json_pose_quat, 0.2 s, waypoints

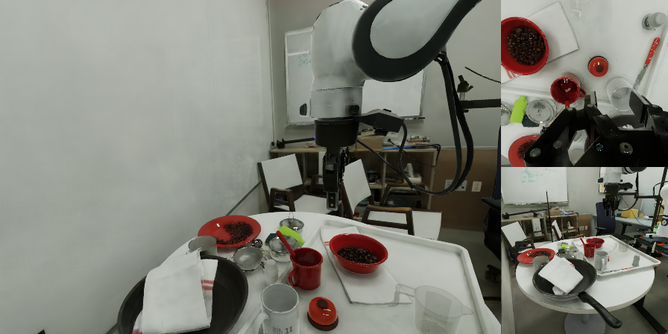R 570 31 307, 0 -1 -100, -13 99 -1, 43. Camera 456 480 497, 56 -79 -24, -83 -56 -7
{"arm": {"position": [0.570, 0.031, 0.307], "rotation": [0.002, -0.065, 0.998, -0.004], "gripper": 0.043}}

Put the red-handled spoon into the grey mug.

{"arm": {"position": [0.607, 0.014, 0.286], "rotation": [0.006, -0.090, 0.996, -0.006], "gripper": 0.044}}
